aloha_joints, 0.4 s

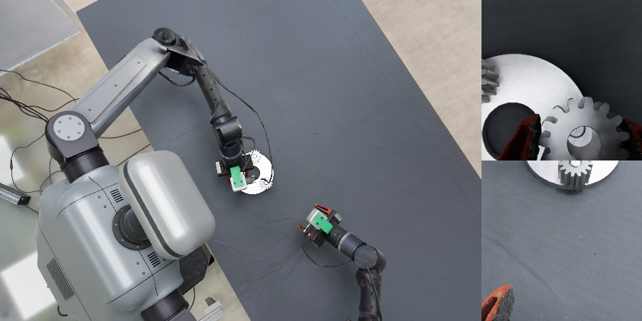R joints 22 128 -85 32 -61 -81, 400 -213 108, -23 67 -71, 94 33 0, 70. L joints -16 153 -56 21 64 13, 277 2 71, -15 -48 -86, -95 31 0, 42. Camera 246 -61 1231, 6 9 -99, 86 -52 0
[-0.275, 2.668, -0.970, 0.360, 1.114, 0.226, 0.49, 0.392, 2.238, -1.481, 0.561, -1.071, -1.406, 0.83]

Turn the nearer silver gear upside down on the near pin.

[-0.252, 2.622, -0.908, 0.491, 1.096, 0.401, 0.00, 0.392, 2.238, -1.481, 0.561, -1.071, -1.406, 0.83]
